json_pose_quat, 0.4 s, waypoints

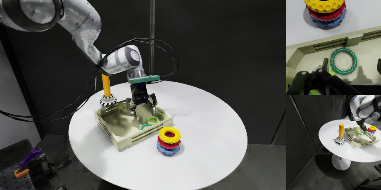R 625 -40 68, -25 -56 -79, -92 40 0, 84. Camera 187 -489 531, 60 64 -48, 72 -69 0
{"arm": {"position": [0.625, -0.040, 0.068], "rotation": [0.271, 0.517, -0.792, 0.177], "gripper": 0.084}}

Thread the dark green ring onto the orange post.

{"arm": {"position": [0.634, -0.040, 0.061], "rotation": [0.266, 0.520, -0.792, 0.176]}}
